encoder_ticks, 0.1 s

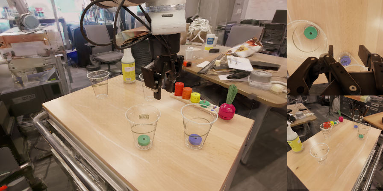R joints -3 7 -6 -125 2 136 84, 550 -92 144, 3 0 -100, 100 -7 3, 49. Camera 216 -332 355, 64 61 -47, 68 -73 -2
2011,2125,1975,621,2070,3591,2999,49

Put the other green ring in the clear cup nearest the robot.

2008,2216,1974,751,2078,3531,3000,49
